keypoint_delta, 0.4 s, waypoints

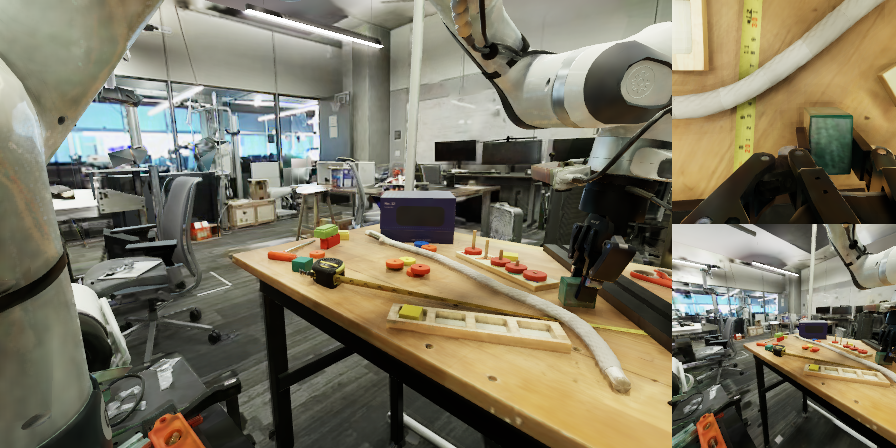R 360 203 465, -18 98 6, 31 -1 95, 28. Camera 232, 0 20 98, 100 2 0

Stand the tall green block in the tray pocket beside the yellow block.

R476430499528503519511503467
